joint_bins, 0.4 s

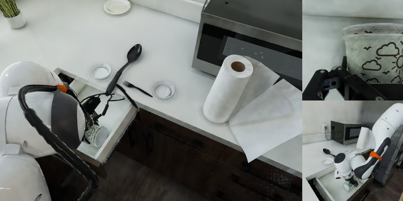R joints 33 37 11 -112 -35 127 -27, 429 311 -128, 3 -43 -90, -100 -9 1, 78. Camera 164 -146 794, 49 30 -82, 52 -85 0

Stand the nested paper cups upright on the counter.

126 124 126 121 127 132 126 227
